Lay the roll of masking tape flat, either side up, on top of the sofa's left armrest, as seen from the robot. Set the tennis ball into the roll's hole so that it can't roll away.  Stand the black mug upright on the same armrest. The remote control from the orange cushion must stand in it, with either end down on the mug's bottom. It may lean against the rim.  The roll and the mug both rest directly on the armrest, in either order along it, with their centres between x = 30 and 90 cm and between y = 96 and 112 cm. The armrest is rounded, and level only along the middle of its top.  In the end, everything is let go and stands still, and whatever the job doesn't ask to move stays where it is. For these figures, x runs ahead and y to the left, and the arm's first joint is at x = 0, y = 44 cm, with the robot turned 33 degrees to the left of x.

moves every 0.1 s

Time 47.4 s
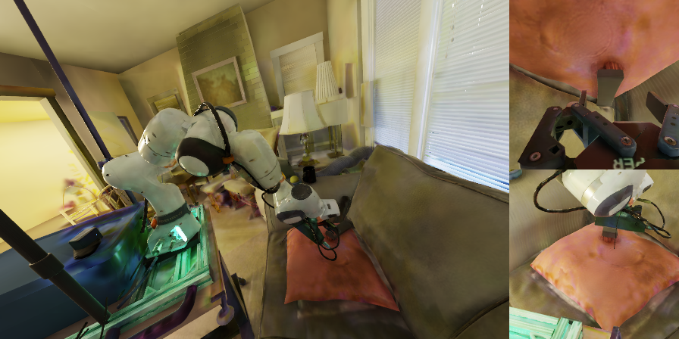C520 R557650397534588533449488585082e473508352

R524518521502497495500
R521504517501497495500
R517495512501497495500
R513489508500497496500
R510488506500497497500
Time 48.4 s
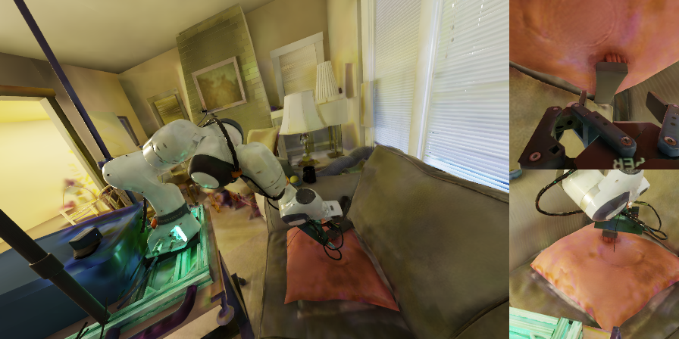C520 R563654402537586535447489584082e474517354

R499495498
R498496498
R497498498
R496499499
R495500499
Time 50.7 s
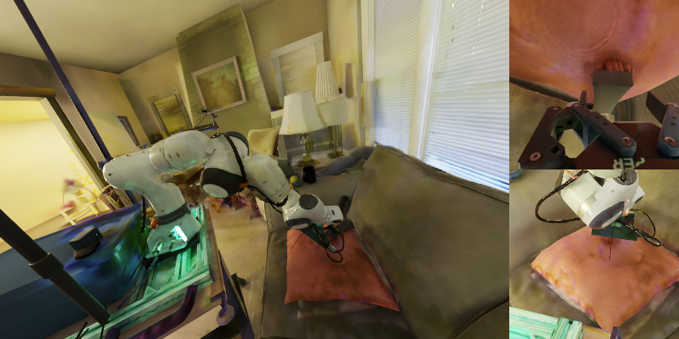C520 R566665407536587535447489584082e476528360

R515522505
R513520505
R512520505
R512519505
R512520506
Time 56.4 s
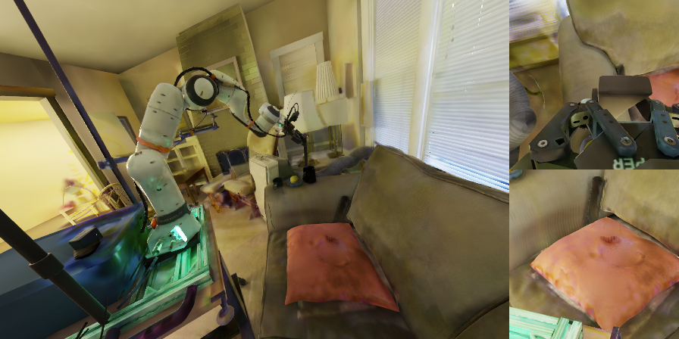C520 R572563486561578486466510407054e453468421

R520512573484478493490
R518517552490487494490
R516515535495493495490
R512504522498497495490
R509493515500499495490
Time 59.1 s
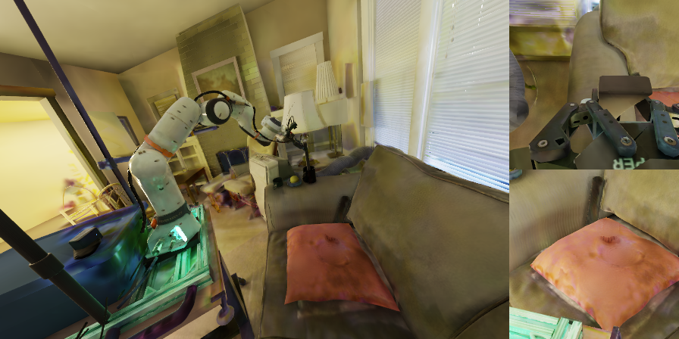C520 R576578501567573485479498402054e458487432

R502528506502498499490
R503527507502498499490
R503527507502498499490
R503527507502498499490
R503526507502498499490
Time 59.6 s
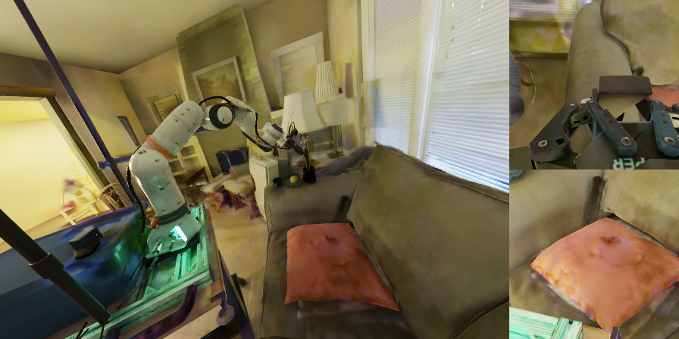C520 R576589500567573485480498402054e459493433

R504519507502498499490
R504517507
R504514507
R504513507
R503513507
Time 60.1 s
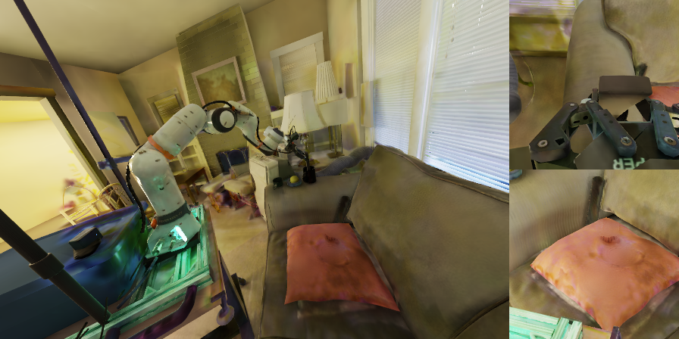C520 R576595500567573485480499402054e460497434

R503509507
R503509506
R503508506
R503509506
R503509506
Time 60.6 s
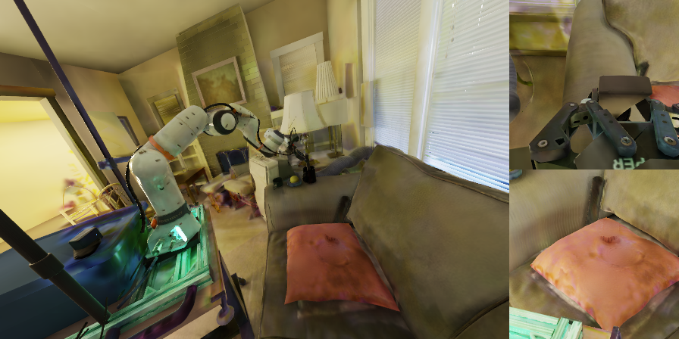C520 R576598501567573485480499402054e460499434

R502507506
R502506506
R501506506
R501506505
R500506505
R500506505
R500506505
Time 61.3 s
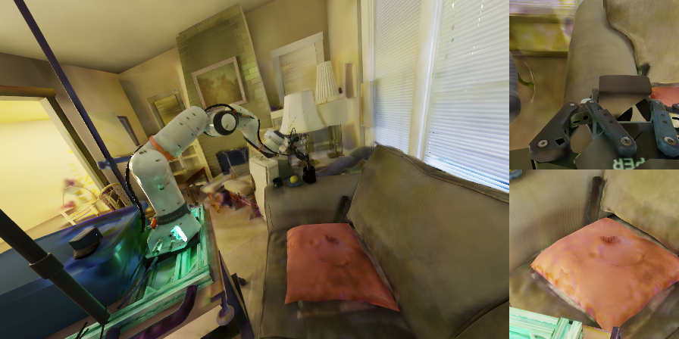C520 R577598501568572486480499402054e460500435

R499506504
R498506504
R498506503
R498506503
R498506502
R497506502
R497506502
R497506502
R498503500
R500500499
R499500499501500501532
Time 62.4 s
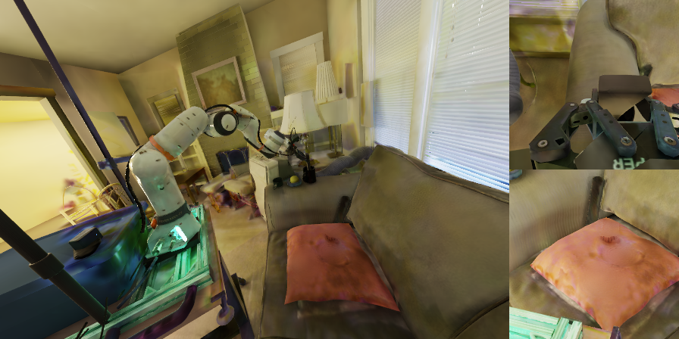C520 R578598502568572487481500402054e460501435

R499500498501500501532
R499500498501501501532
R500498496500501501524
R496490496500501501515
R493482497500501500506
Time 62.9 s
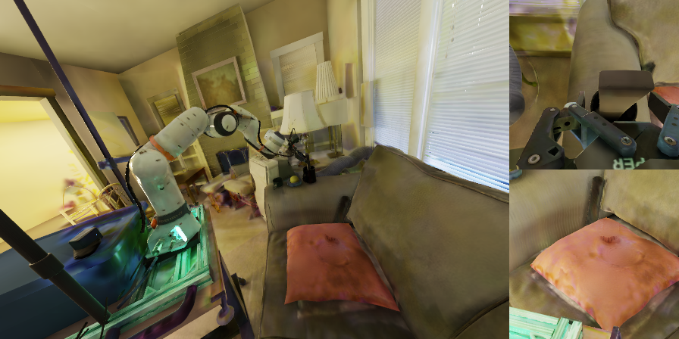C520 R577599503568572488481501402086e460500435

R481468499
R470455500
R459444499
R451438496497501502500
R450441490496501502500
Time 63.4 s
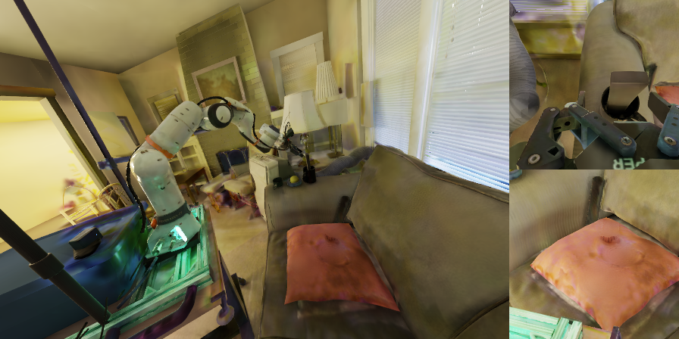C520 R571586509569572491483505402086e456490435

R451446486495502502500
R458460483496502503500
R464471481496502503500
R473483481496502503500
R479490481496503502500
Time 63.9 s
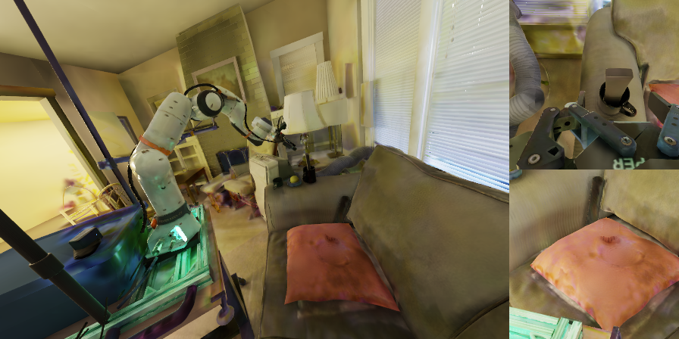C520 R562574509569572491483504402086e450477433

R483493483496503502500
R485494485496502502500
R487493486497502502500
R487492487497502501500
R488492489497501501500
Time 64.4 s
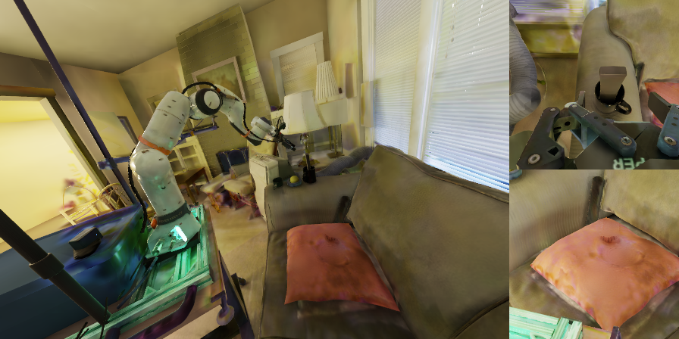C520 R560573507568572489481502402086e449475433

R490495491
R493499494
R497502496
R501503499
R503503501
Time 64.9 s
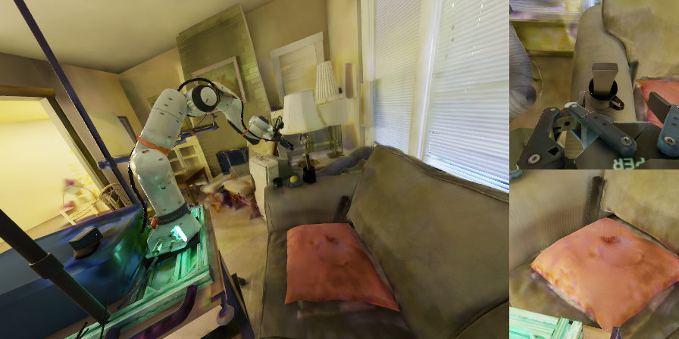C520 R557572505568573487481500402086e448472432

R504501502
R504501502
R504501502
R504501502
R504501502
R504501502
R504501502
R503501503
R503501503
R503501503
R502501503
R501501502
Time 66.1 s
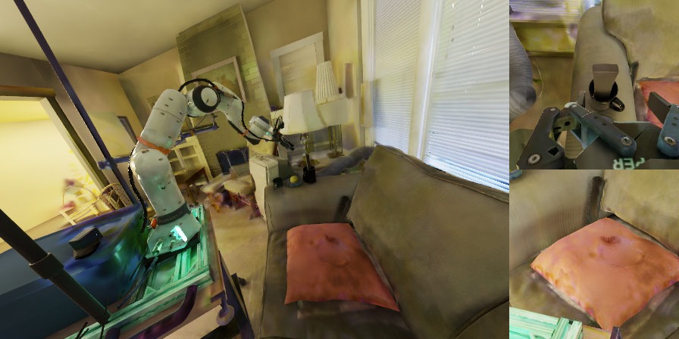C520 R558572505568572487481500402086e448473432

hold
hold
hold
hold
hold
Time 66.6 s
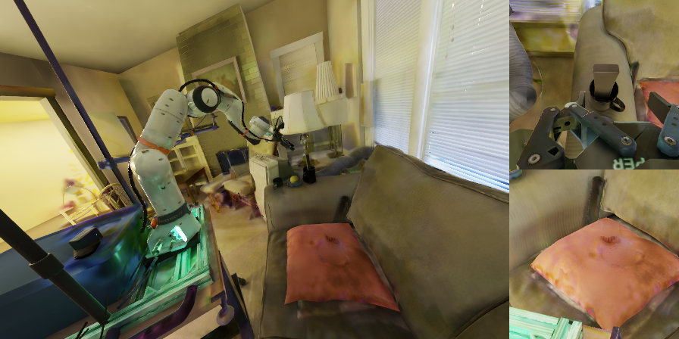C520 R558572505568572487481500402086e448473432

hold
hold
hold
hold
hold
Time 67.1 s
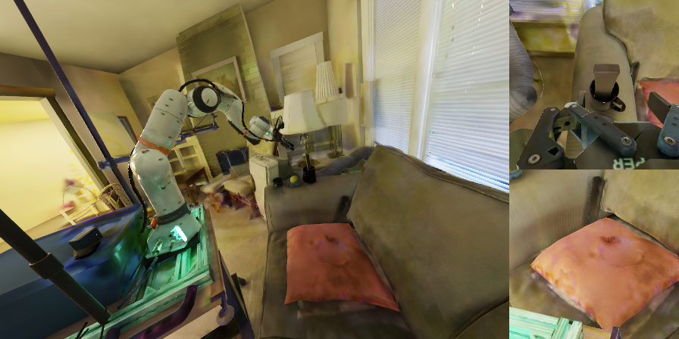C520 R558572505568572487481501402086e448473432

hold
hold
hold
hold
hold
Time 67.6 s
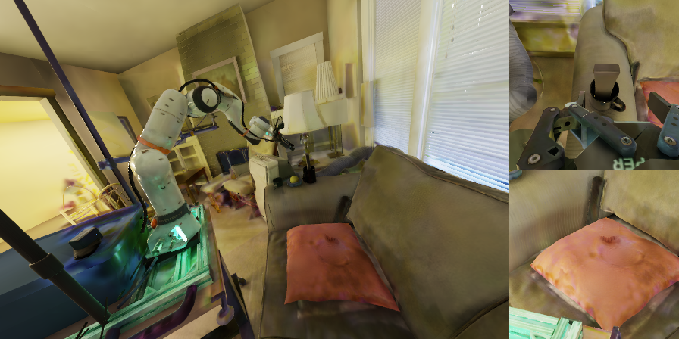C520 R558572505568572487481501402086e448473432

done
